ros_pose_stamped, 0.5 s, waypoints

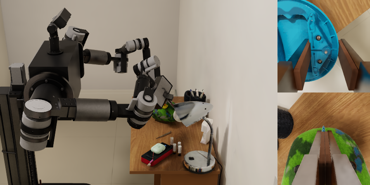R 541 99 99, 60 21 -77, -41 -75 -52, 0. L 432 423 25, 9 -8 -99, -75 65 -12, 26. Camera 376 -1780 1083, 0 90 -43, 100 0 0
right_pose: {position: {x: 0.5407, y: 0.0992, z: 0.0987}, orientation: {x: -0.896, y: 0.290, z: -0.267, w: 0.204}}
right_gripper: {position: 0.0001}
left_pose: {position: {x: 0.4316, y: 0.4225, z: 0.0254}, orientation: {x: -0.414, y: 0.908, z: -0.053, w: 0.024}}
left_gripper: {position: 0.0264}

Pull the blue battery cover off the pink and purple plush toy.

right_pose: {position: {x: 0.5407, y: 0.0993, z: 0.0988}, orientation: {x: -0.896, y: 0.289, z: -0.266, w: 0.204}}
right_gripper: {position: 0.0000}
left_pose: {position: {x: 0.4313, y: 0.4227, z: 0.0202}, orientation: {x: -0.418, y: 0.907, z: -0.053, w: 0.024}}
left_gripper: {position: 0.0444}
